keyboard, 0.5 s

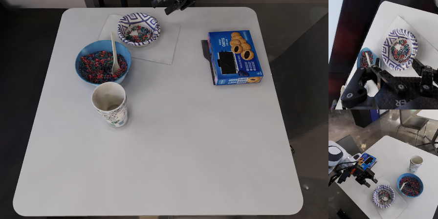R -15 547 647, -80 60 -9, 50 74 45, 79. Camera 669, 0 89 45, 100 0 0

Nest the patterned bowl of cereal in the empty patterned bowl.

> d17 r28 w2 z10
